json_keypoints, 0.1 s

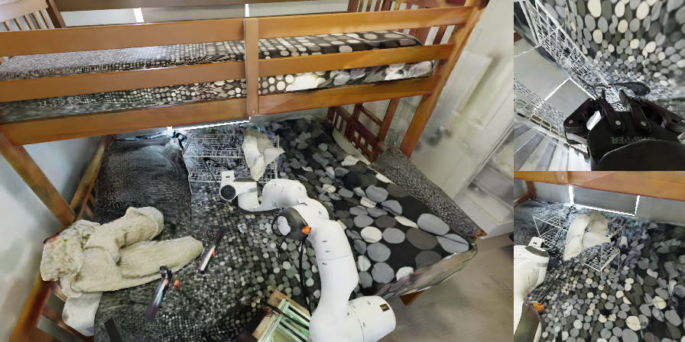R 811 -371 206, 54 -58 -61, 24 80 -56, 38. Camera 73 351 1192, 45 -60 -66, -81 -59 -2
{"arm": {"points": [746.1, -301.2, 278.5, 804.0, -394.2, 221.6, 817.6, -348.3, 189.6]}}

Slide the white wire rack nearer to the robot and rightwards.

{"arm": {"points": [736.8, -288.8, 271.2, 793.4, -393.3, 233.9, 803.9, -349.4, 185.6]}}
